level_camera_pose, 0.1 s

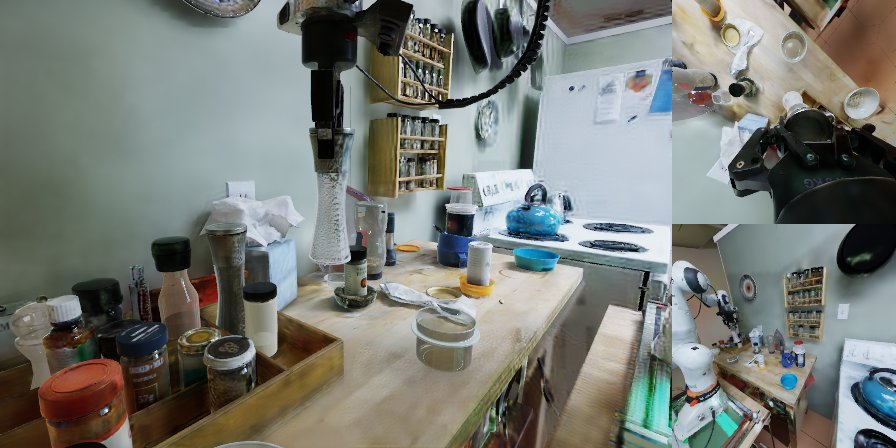R -9 -8 490, -1 100 2, -11 2 -99, 63. Camera 301, 0 19 98, 100 0 0
R498498373499600502489502401063

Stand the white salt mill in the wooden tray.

R490497366500600500487500401022
